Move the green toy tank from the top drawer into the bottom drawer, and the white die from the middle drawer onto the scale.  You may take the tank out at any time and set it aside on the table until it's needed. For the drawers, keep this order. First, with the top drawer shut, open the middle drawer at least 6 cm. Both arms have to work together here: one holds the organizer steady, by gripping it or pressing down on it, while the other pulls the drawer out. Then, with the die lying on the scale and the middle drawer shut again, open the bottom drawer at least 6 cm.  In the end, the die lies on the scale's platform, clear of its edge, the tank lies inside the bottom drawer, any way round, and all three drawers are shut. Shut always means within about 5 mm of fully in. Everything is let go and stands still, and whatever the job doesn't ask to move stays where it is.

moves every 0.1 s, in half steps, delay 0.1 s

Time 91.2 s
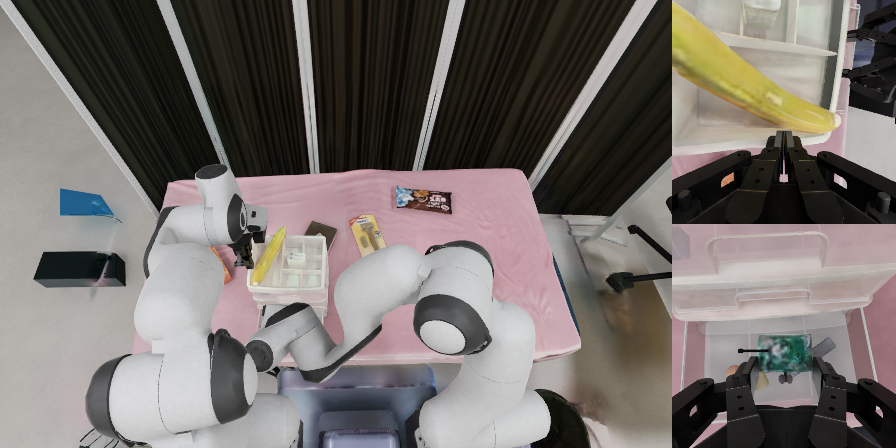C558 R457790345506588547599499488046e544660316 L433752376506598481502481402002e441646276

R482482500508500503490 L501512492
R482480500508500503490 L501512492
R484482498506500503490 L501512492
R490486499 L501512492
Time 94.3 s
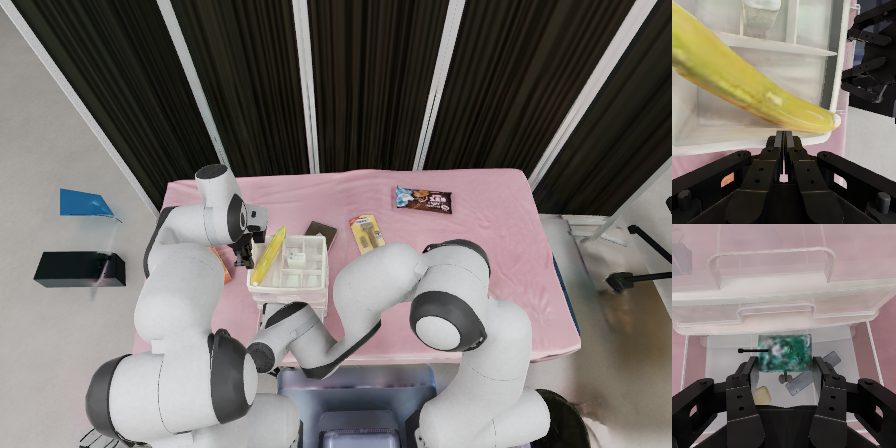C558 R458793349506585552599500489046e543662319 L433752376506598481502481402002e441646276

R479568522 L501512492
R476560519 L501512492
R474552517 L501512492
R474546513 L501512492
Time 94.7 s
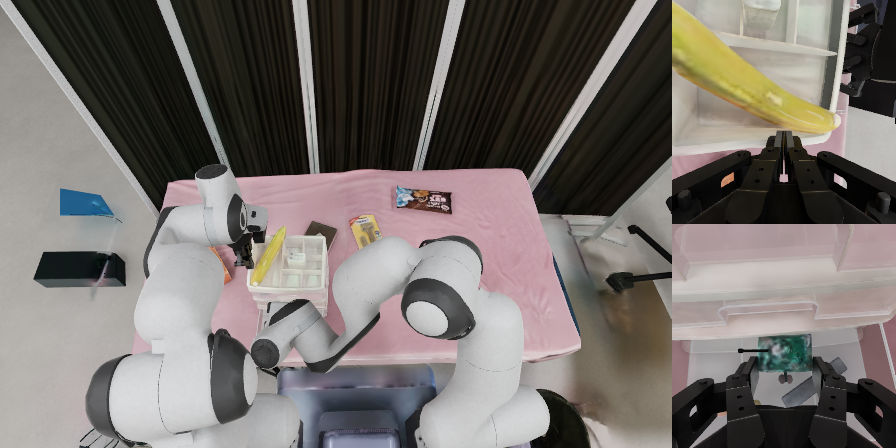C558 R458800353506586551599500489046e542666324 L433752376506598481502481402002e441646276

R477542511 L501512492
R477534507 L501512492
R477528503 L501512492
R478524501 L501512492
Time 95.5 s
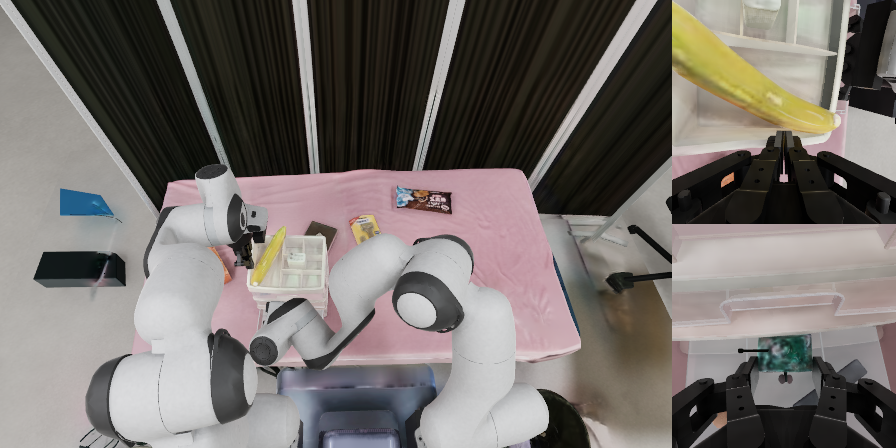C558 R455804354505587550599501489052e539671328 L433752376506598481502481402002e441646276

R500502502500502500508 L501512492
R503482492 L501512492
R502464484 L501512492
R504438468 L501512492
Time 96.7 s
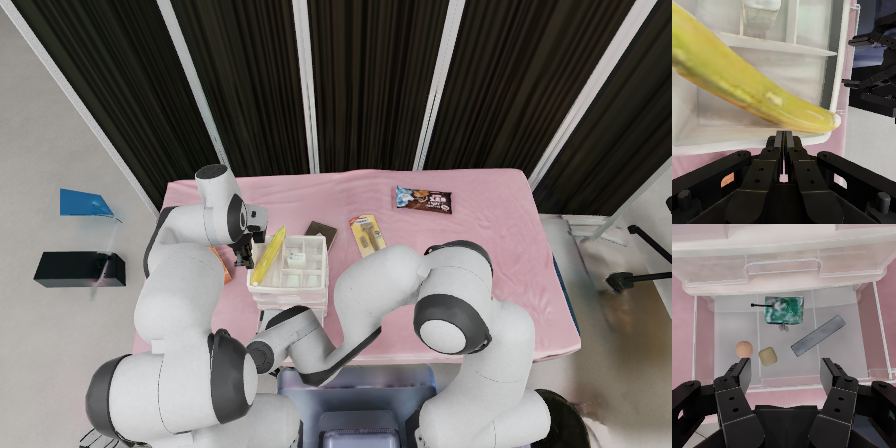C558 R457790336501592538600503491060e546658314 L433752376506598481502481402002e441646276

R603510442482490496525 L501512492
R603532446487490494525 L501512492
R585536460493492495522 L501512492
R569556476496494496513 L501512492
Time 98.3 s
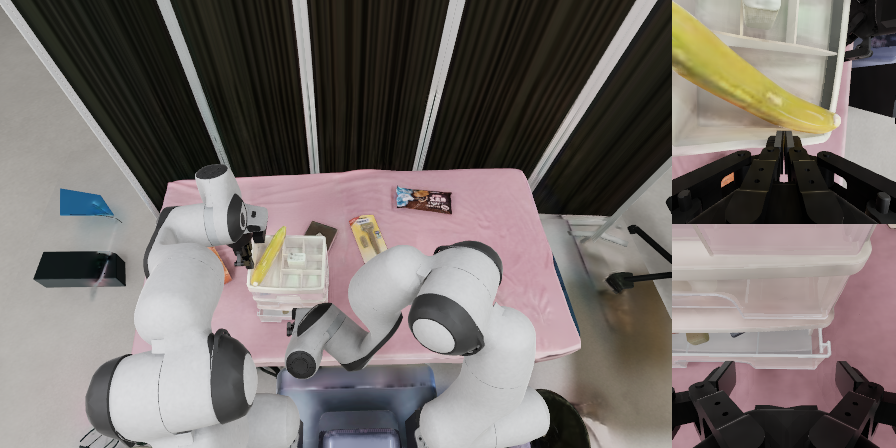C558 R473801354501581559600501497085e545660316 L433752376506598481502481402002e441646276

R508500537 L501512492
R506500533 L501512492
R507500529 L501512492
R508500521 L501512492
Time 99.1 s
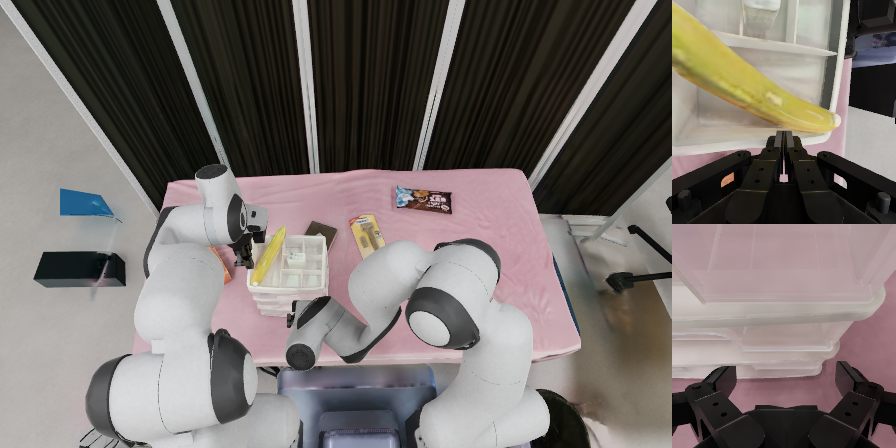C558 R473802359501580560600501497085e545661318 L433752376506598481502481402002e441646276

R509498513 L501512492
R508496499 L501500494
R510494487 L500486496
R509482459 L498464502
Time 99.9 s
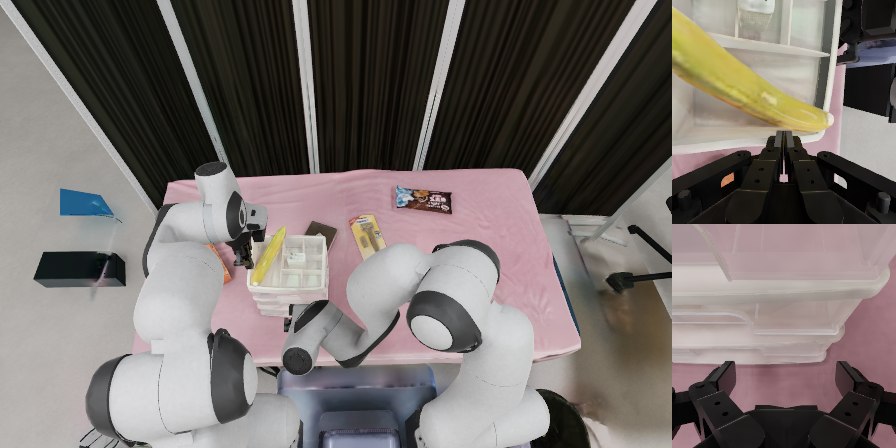C558 R471800354501581558600501497085e545659315 L433749375507597479502478402004e440646276

R523440456486500498500 L472418519500500498540
R526450471492500499500 L470426515500500500540
R529466475 L471436511500500500540
R530482471494500499500 L473444509500500500540
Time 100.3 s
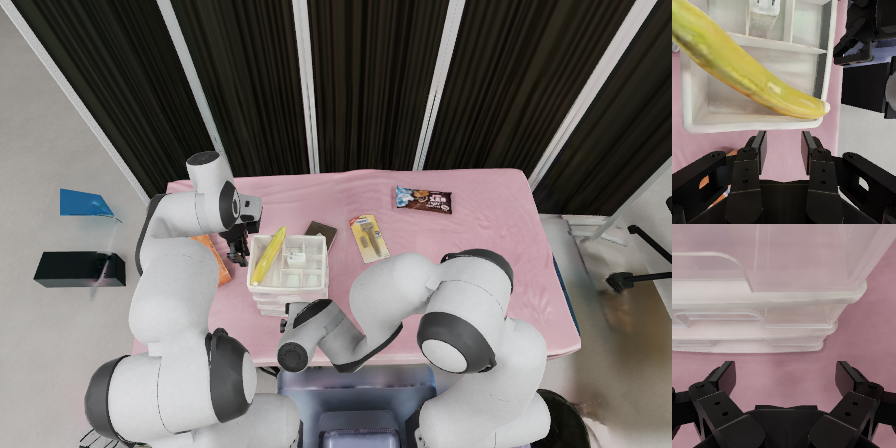C558 R470792351501584554600501496085e547655308 L430743377508597479502479402040e440646276

R528488469494500499500 L475448507500502500540
R525492473 L475450507500502502536
R523494475 L475450507500502502527
R523496475 L475450507500500502518
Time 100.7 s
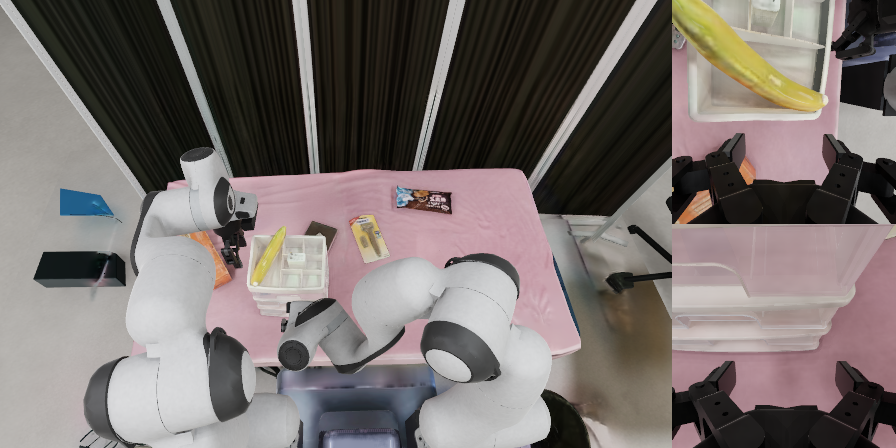C558 R471791351501585553600501496085e548653305 L428741377508597479502479402076e440646276

R521498474 L477454505500500502509
R521498474 L479458506
R518496480 L483460504
R513494489 L485462504
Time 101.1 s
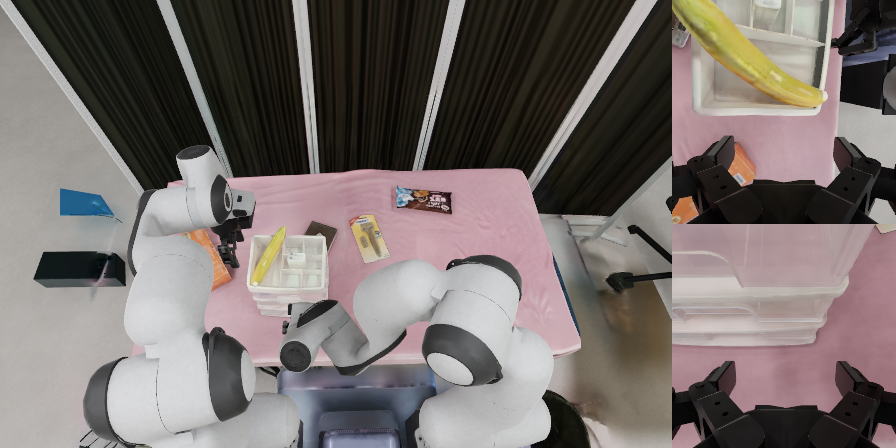C558 R473792348501586551600501496085e548653303 L427740378508597479502479402085e440646276

R508494497 L485462504
R502496500 L485462504
L485468504
R496502502 L490478503
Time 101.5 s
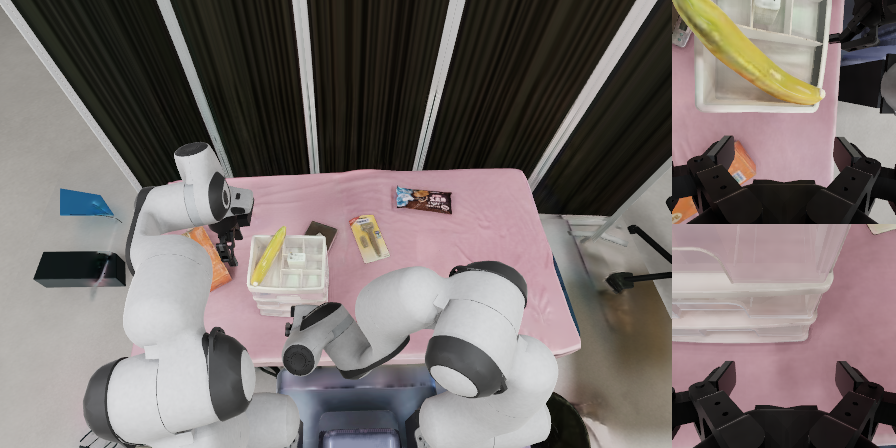C558 R474790348501585553600501497085e549651300 L426737378508597479502479402085e440646276

R496504500 L494490499
R496504500
R496504500 L502502496
R496504500 L502502496
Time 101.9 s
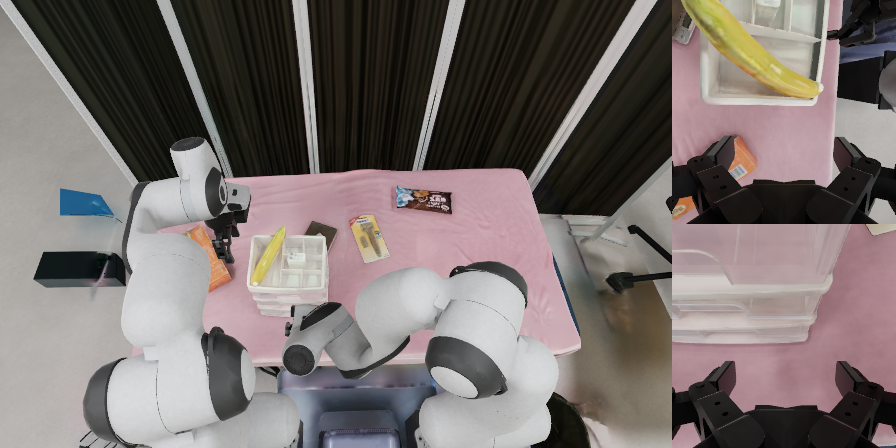C558 R474790348501585552600501496085e549651300 L425735378507597479502478402085e440646276

R496504500 L502502498
R496504500
R496504500
R496504500
R496502500
R496502502
R496500504
R496500504
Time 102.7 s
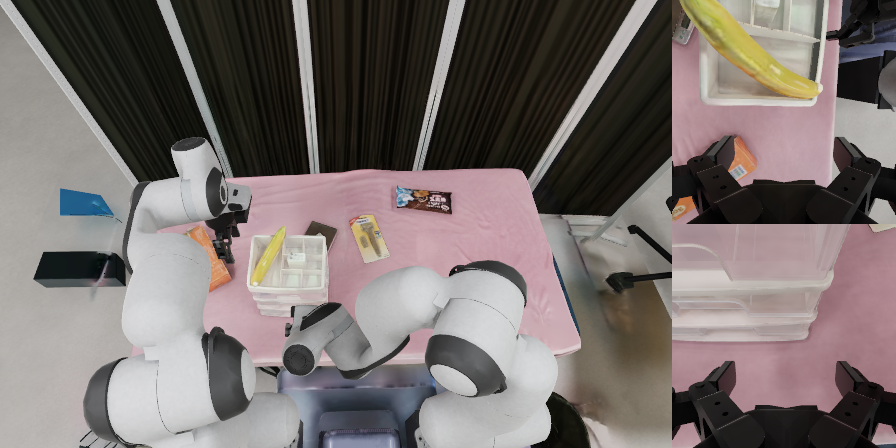C558 R474791347501586552600501496085e549652301 L425735378507597479502478402085e440646276

hold
hold
hold
hold
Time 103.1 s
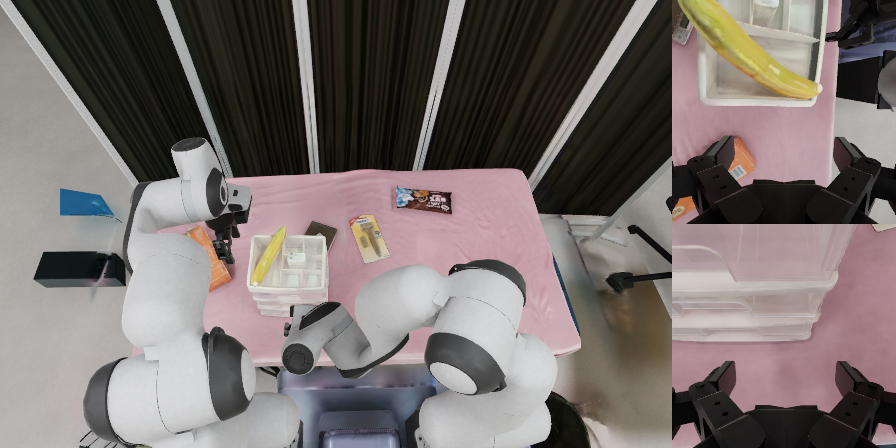C558 R474791347501586552600501496085e549652301 L425736378507597478502478402085e440646276

hold
hold
hold
hold
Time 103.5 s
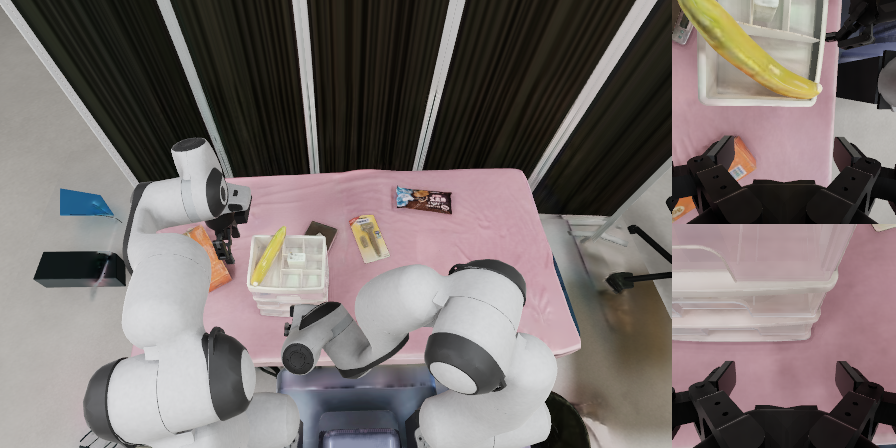C558 R474791347501586551600501496085e549652301 L425736378507597478502478402085e440646276

hold
hold
hold
hold
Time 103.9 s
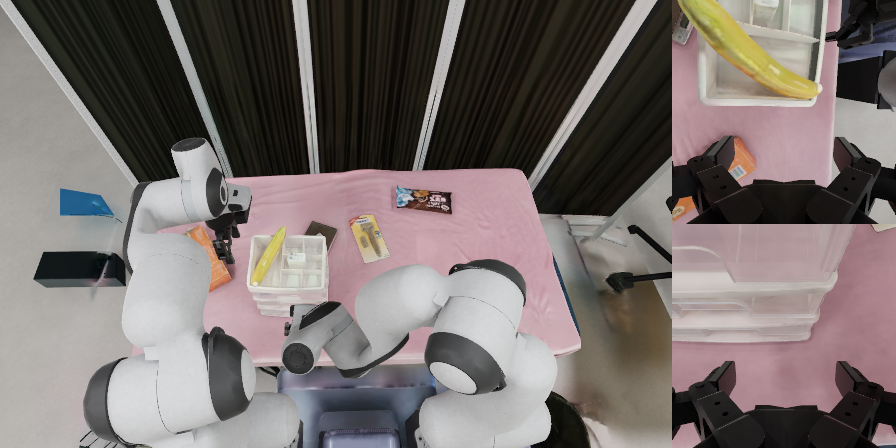C558 R474791348501586551600501496085e549652301 L425736378507597478502478402085e440646276

hold
hold
hold
hold
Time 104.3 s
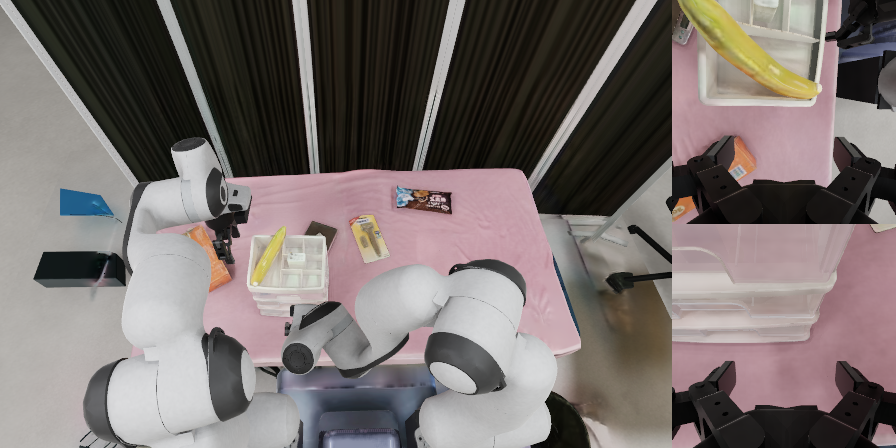C558 R474791348501586552600501496085e549652301 L425735378507597479502478402085e440646276

done
